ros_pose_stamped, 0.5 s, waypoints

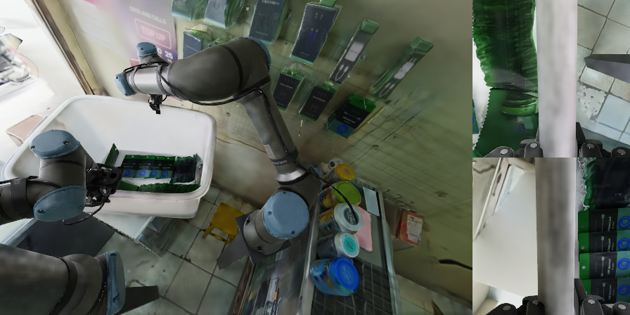R 751 -48 -10, 0 0 -100, -92 39 0, 26. L 311 190 -12, 0 0 -100, -92 39 0, 26. Camera -59 -40 663, 49 -36 -80, -37 -91 19
right_pose: {position: {x: 0.7511, y: -0.0475, z: -0.0103}, orientation: {x: 0.552, y: -0.834, z: 0.000, w: 0.002}}
right_gripper: {position: 0.0256}
left_pose: {position: {x: 0.3111, y: 0.1901, z: -0.0122}, orientation: {x: -0.554, y: 0.833, z: 0.001, w: 0.001}}
left_gripper: {position: 0.0259}

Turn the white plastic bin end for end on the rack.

right_pose: {position: {x: 0.7492, y: -0.0491, z: -0.0095}, orientation: {x: 0.547, y: -0.837, z: 0.001, w: 0.001}}
right_gripper: {position: 0.0000}
left_pose: {position: {x: 0.3132, y: 0.1955, z: -0.0120}, orientation: {x: -0.545, y: 0.838, z: 0.000, w: 0.001}}
left_gripper: {position: 0.0000}
